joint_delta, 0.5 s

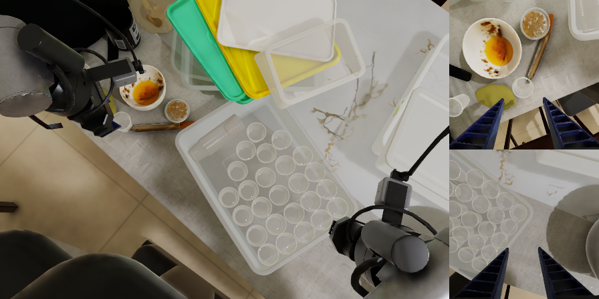R joints -78 -81 73 -134 -75 71 -29, 317 -204 150, 25 7 -97, 26 -96 0, 46. L joints 6 56 9 -136 60 95 87, 257 313 99, 21 -12 -97, -50 -87 0, 59. Camera 186 -15 821, 19 13 -97, 57 -82 0

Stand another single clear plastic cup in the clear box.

R500500500500500500500501 L516473447541438446534501
